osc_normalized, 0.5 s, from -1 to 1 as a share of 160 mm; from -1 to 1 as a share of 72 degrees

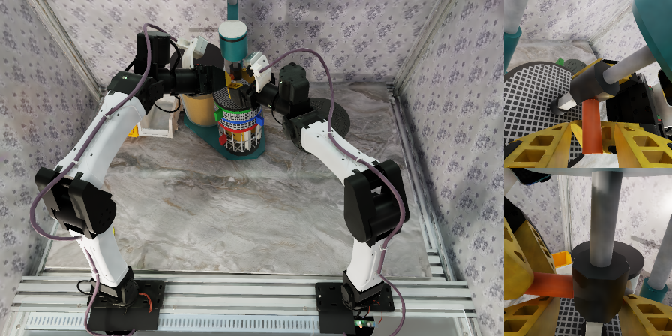R 491 9 306, 59 81 -8, 81 -59 3, 43. L 464 40 328, 41 -81 -41, -48 -58 66, 32. Camera -84 -49 877, 48 2 -88, 1 -100 -2

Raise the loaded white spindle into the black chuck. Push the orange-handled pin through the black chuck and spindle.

[-0.079, -0.107, 0.023, 0.005, -0.005, 0.025, 0.06, -0.045, 0.177, 0.174, -0.006, -0.040, 0.032, 0.32]
